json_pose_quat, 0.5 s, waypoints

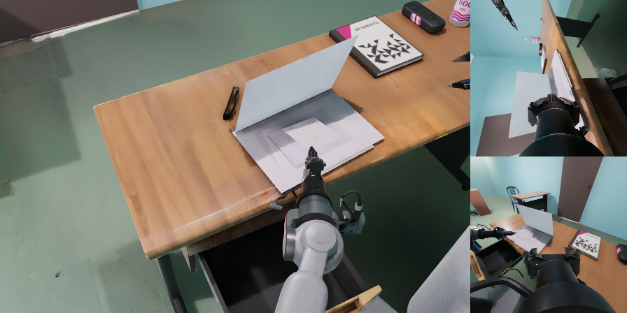R 303 -456 195, 76 29 -58, 37 -93 3, 88. L 438 -151 64, 62 -75 -24, -15 19 -97, 1. Camera 104 418 846, 44 -43 -79, -69 -72 0
{"right": {"position": [0.303, -0.456, 0.195], "rotation": [0.074, -0.872, -0.174, -0.452], "gripper": 0.088}, "left": {"position": [0.438, -0.151, 0.064], "rotation": [0.210, -0.264, 0.741, -0.581], "gripper": 0.001}}

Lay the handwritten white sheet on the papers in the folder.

{"left": {"position": [0.437, -0.162, 0.054], "rotation": [0.191, -0.252, 0.756, -0.573], "gripper": 0.000}}
